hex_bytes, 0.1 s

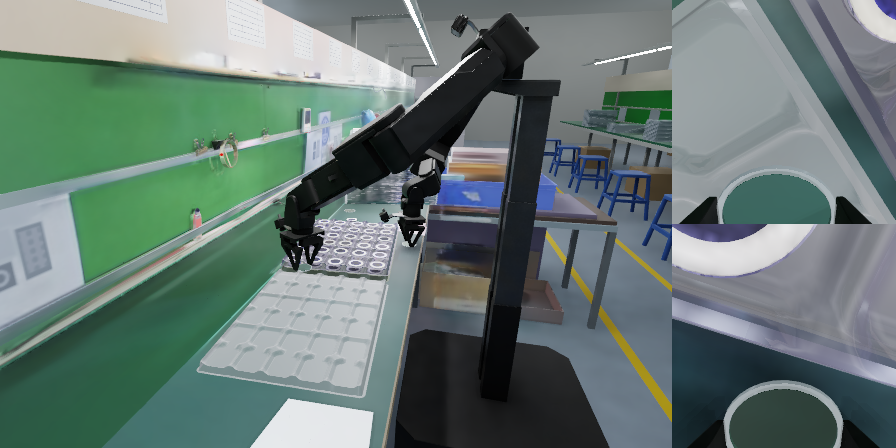R 244 456 1230, 0 100 -1, -12 1 99, 45. L -88 419 961, -2 100 0, 71 1 70, 45. Camera 472, 0 31 95, 100 0 0

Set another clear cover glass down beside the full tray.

80080080080080080095E80080080080080080094C
